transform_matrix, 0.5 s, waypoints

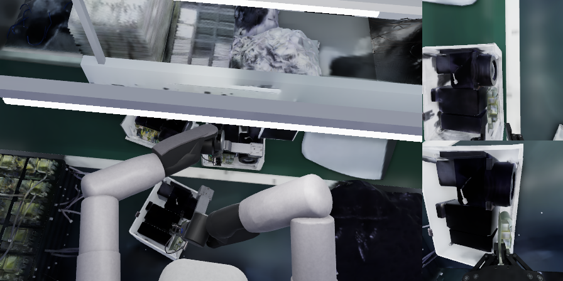R 269 110 127, 10 28 -96, -31 -90 -30, 3. L 556 4 139, 27 -12 -95, -96 -1 -27, 37. Camera 44 12 1291, 44 2 -90, 9 -100 2
right matrix: 0.945 -0.312 0.099 0.269 -0.328 -0.903 0.279 0.110 0.002 -0.296 -0.955 0.127; gripper: 0.003
left matrix: -0.019 -0.962 0.272 0.556 -0.993 -0.014 -0.120 0.004 0.119 -0.273 -0.955 0.139; gripper: 0.037

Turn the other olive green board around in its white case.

right matrix: 0.942 -0.321 0.095 0.270 -0.335 -0.901 0.274 0.112 -0.002 -0.291 -0.957 0.103; gripper: 0.000
left matrix: -0.033 -0.960 0.277 0.557 -0.992 -0.002 -0.124 0.003 0.119 -0.279 -0.953 0.139
